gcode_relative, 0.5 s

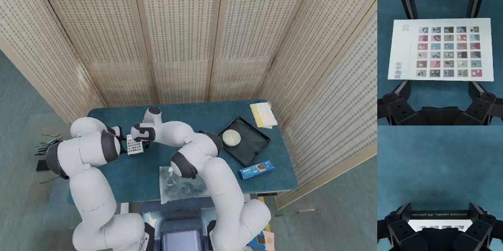R 551 232 38, -8 35 -93, -97 -22 0, 85. L 530 346 39, 12 -40 -91, -98 -21 -4, 85. Camera -80 -40 1192, 55 -2 -84, -4 -100 0

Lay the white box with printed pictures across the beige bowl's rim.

T1 G91 G1 X0.0 Y0.0 Z2.0 A0.0 B0.0 C0.0 S85.0
T2 G91 G1 X-0.1 Y0.0 Z2.3 A-0.1 B0.2 C-0.1 S84.9
